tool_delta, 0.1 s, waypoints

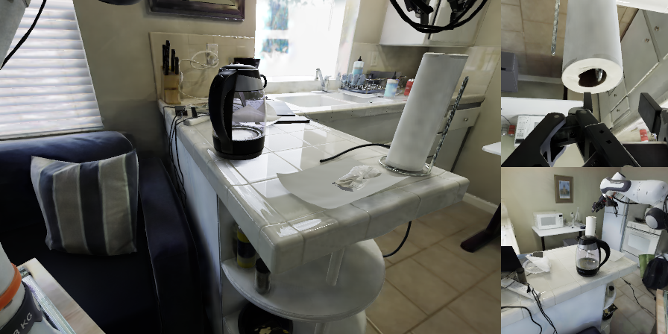R 394 -65 598, 48 77 42, -61 -5 79, 50. Camera 279, 1 42 91, 100 -2 0

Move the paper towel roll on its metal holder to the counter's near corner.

done
